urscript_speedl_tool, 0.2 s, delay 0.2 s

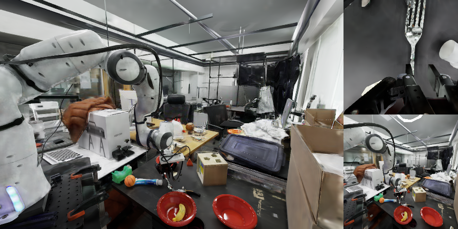R -33 538 750, 0 100 -1, -95 -1 -32, 28. Camera 574, 0 20 98, 100 0 0

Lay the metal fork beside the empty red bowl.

speedl(in_tool([0.001, -0.001, 0.003, 0.00, 0.00, 0.00]), a=5)
rq_move(177)
